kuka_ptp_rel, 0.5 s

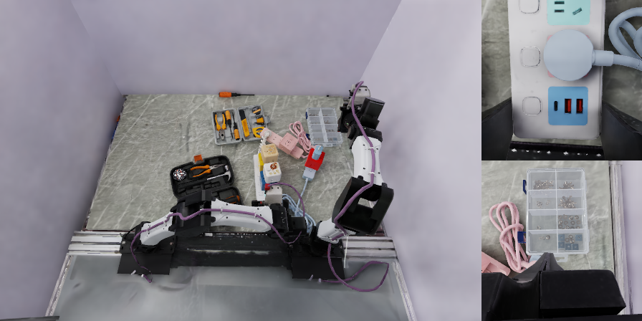R joints -19 86 69 -16 -18 -11, 425 -403 213, 86 4 -52, 4 -100 -1, 0. L joints -87 133 106 -63 -41 -90, 110 -136 28, 66 3 -75, 5 -100 0, 79. Camera -192 -40 976, 50 1 -87, 2 -100 0

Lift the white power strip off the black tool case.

L: PTP_REL {A1 0.32, A2 0.26, A3 0.45, A4 -0.13, A5 -0.16, A6 -0.04}
L: GRIP(38.3)
